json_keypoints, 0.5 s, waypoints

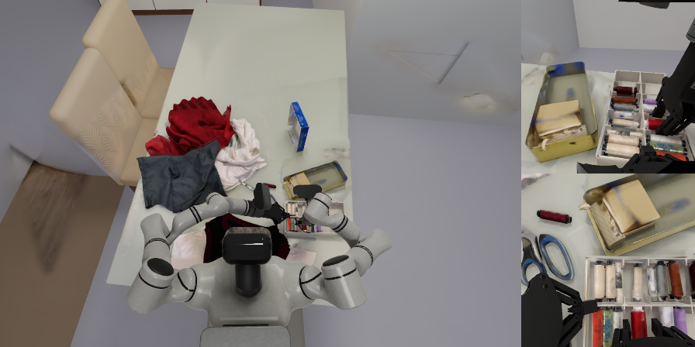R 277 -211 37, 18 0 -98, -1 -100 0, 34. L 310 -142 46, 7 -79 -61, -100 -9 0, 0. Camera -130 -32 1221, 47 -1 -88, -2 -100 0
{"right": {"points": [255.5, -210.9, 155.1, 276.7, -183.7, 37.0, 276.4, -237.6, 36.9]}, "left": {"points": [301.6, -47.1, 119.5, 300.5, -142.9, 46.5, 320.4, -141.0, 46.5]}}

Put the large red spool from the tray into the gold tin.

{"right": {"points": [255.5, -210.5, 149.1, 276.7, -200.7, 31.0, 276.4, -220.7, 31.0]}, "left": {"points": [301.5, -46.2, 117.9, 299.6, -141.1, 43.9, 319.6, -139.4, 43.8]}}
